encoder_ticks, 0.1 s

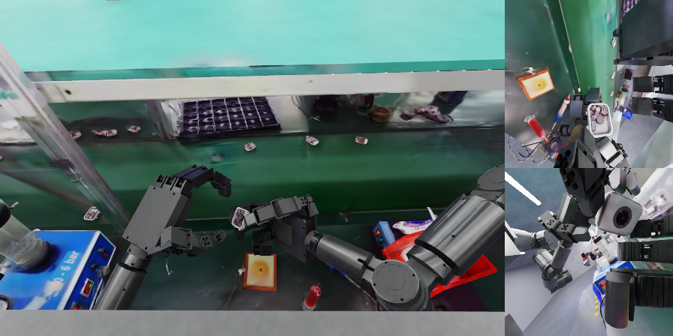R joints -37 79 137 110 -30 -74 38, 309 26 296, -20 91 36, -28 -40 87, 37, tips -58 -67 136, -74 -125 141, -38 -117 124, -6 -90 64. L joints -67 -78 -44 136 100 -20 74, 316 77 325, 12 -70 -70, 99 2 15, 70, tips -58 72 136, -71 149 128, -49 175 130, -11 105 32. Torso joints 88. Base. Camera 59 2 755, 66 1 -75, 0 -100 0
1627,2942,3601,3299,1708,1203,2482,37,-58,-67,136,-74,-125,141,-38,-117,124,-6,-90,64,1288,1163,1550,3596,3186,1825,2891,70,-58,72,136,-71,149,128,-49,175,130,-11,105,32,88,0,0,2048

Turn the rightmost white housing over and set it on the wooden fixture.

1629,2939,3601,3304,1707,1202,2482,35,-58,-67,136,-74,-124,141,-38,-117,124,-6,-90,64,1288,1163,1545,3602,3173,1830,2903,73,-58,73,136,-71,149,128,-48,174,130,-11,105,32,88,0,0,2048
